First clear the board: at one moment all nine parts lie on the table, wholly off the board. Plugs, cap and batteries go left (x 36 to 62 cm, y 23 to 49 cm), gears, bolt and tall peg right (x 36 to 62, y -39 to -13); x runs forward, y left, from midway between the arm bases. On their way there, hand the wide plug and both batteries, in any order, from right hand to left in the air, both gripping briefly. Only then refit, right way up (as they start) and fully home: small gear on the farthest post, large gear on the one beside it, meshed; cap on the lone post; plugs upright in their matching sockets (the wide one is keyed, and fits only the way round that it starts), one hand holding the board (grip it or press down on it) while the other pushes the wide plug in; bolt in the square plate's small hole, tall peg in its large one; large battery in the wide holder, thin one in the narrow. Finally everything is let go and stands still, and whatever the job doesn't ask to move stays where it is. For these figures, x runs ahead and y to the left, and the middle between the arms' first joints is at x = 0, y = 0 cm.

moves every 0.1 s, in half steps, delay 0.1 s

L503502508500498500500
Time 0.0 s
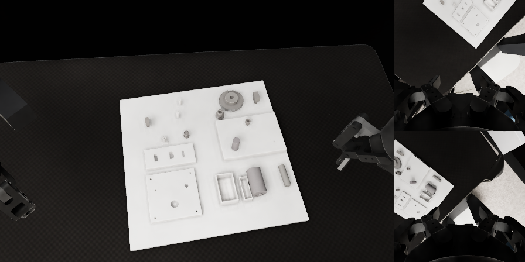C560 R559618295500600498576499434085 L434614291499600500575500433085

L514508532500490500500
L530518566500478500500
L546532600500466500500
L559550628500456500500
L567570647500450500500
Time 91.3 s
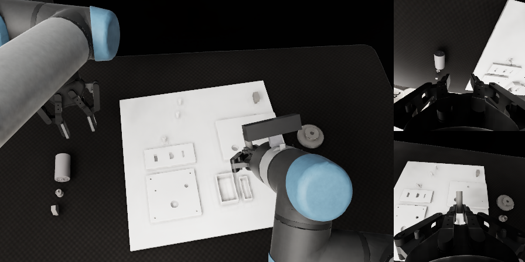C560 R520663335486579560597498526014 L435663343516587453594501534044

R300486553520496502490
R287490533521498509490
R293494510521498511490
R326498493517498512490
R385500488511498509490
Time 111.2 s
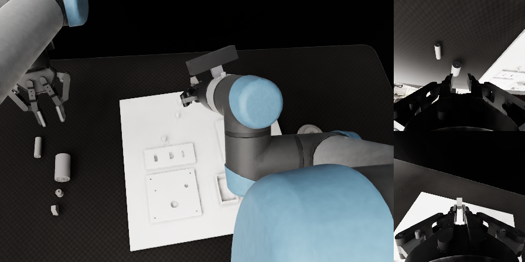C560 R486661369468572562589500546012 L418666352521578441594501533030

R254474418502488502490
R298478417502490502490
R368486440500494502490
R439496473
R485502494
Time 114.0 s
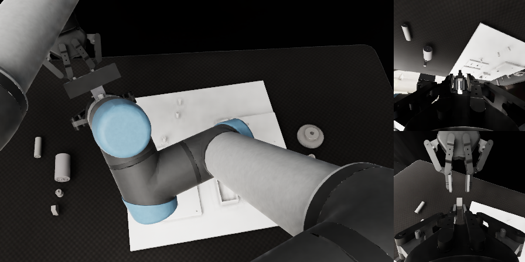C560 R446656355463571560586500552012 L441655362536570439586500551030

L507504491
L502494500
L502494500
L502494500
L502494500
L500496500
hold
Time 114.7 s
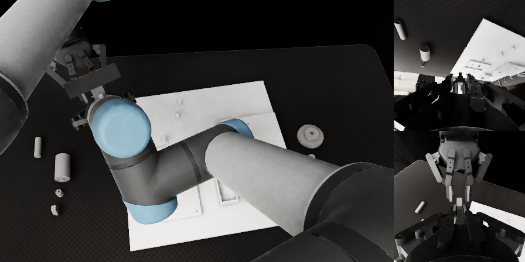C560 R446656355463571560586500552012 L442655361536570439586500551030

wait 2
L500498500500500500469
L500498500500500500469
L500500500500500500470
L500500500500500500485
L500500500500500500489
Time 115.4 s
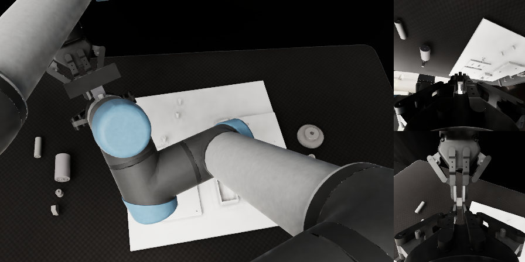C560 R446656355463571560586500552012 L442655361536570439586500551011

L500500500500500500489
L500500500500500500489
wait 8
R500500500500500500540
R500500500500500500540
R500500500500500500540
R500500500500500500540
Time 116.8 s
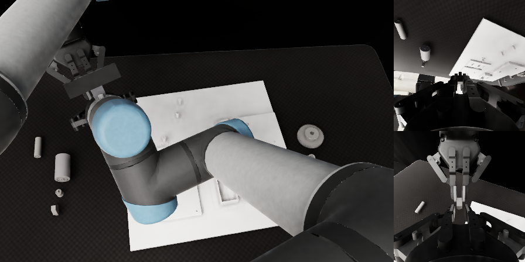C560 R446656355463571560586500552034 L442655361536570439586500551011

R500500500500500500540
R500500500500500500532
R500500500500500500520
R500500500500500500508
hold
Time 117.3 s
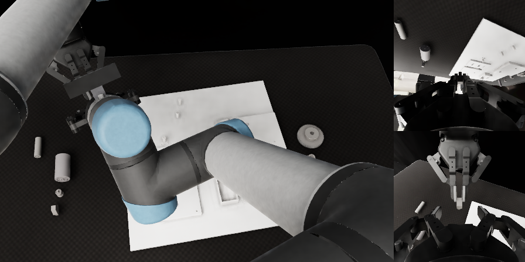C560 R446656355463571560586500552078 L442655361536570439586500551011

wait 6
R505490491
R512478481
R520460466
R525450459
R523452458
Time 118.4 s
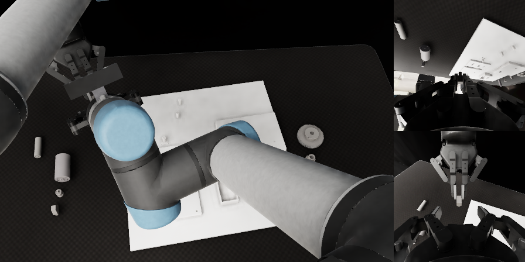C560 R449651350464571560586500552078 L442655361536570439586500551011

R520460466
R510476481
R505488491
hold
hold
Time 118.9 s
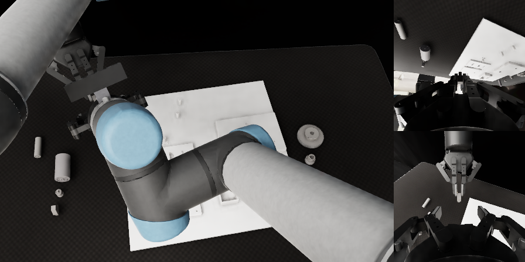C560 R451646346463571560586500552078 L442655361536570439586500551011

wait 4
R505504507498500498500
R523520527495502493500
R548540556488504486500
R575564581480508480500
R601580597473508475500
R627594604467510472500
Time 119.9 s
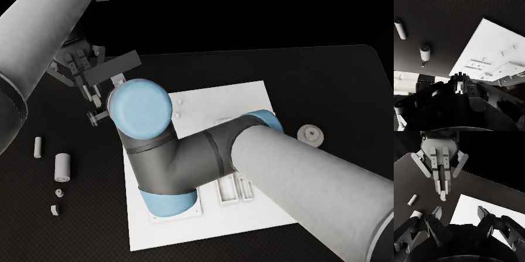C560 R463656358474581553587496549078 L442655361536570439586500551011

R647598602463510473500
R660600594459510475500
R668596579456508477500
R670590561456506481500
R664582544458506485500
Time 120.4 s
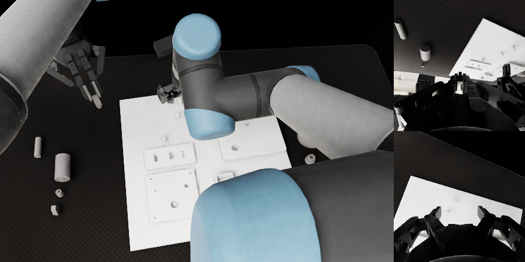C560 R499677378494597525589494545078 L442655361536570439586500551011

R648570530461506489500
R625556519466506494500
R596542509474504497500
R560526503484502498500
R526514501492500499500
